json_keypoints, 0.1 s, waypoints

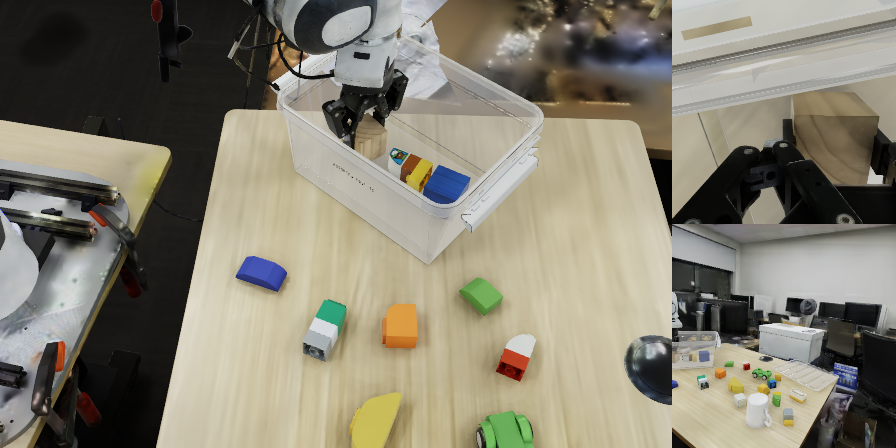R 449 350 39, -1 -1 -100, 69 72 -1, 52. Camera 550 -412 817, -11 60 -79, 98 19 0
{"arm": {"points": [449.5, 350.4, 158.9, 423.8, 324.0, 39.2, 473.5, 375.5, 38.6]}}

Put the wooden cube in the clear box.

{"arm": {"points": [448.6, 349.8, 161.1, 415.2, 315.5, 41.5, 480.1, 383.0, 40.7]}}
